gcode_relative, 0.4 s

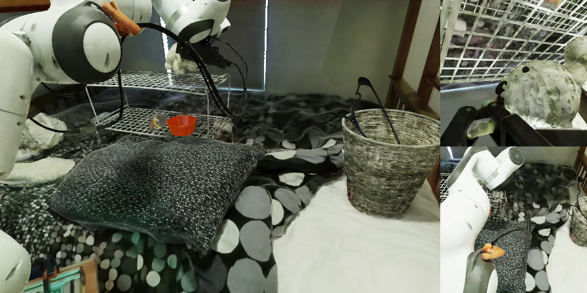R 563 656 406, -1 76 -65, -91 26 31, 74. Camera 240 -366 617, 33 82 -47, 92 -40 -5

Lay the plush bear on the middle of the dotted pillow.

G91 G1 X0.1 Y0.0 Z-0.4 A0.0 B0.0 C0.0 S33.8
